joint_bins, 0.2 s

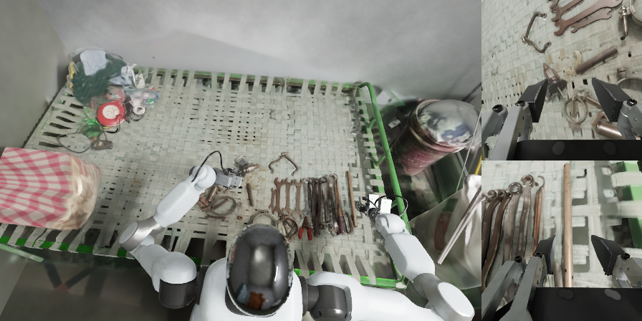R joints -71 6 12 90 84 -21 2, 499 -549 141, 64 -1 -77, -1 -100 0, 48. L joints 27 -49 8 -106 21 19 65, 530 83 217, 41 -47 -78, -83 15 -53, 59. Camera -91 39 1403, 52 3 -85, 10 -99 2

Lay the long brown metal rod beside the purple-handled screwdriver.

123 121 128 130 135 133 128 126 128 128 128 128 128 128 128 154
